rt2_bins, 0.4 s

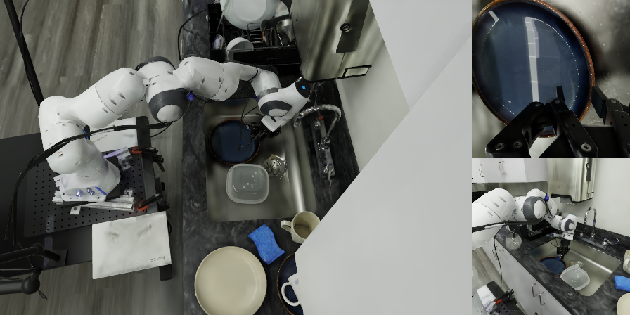R 634 86 -99, -41 4 -91, 90 -12 -41, 38. Camera 394 -605 1152, 10 44 -89, 98 -20 1

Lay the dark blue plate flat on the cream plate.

0 125 128 116 128 127 129 254
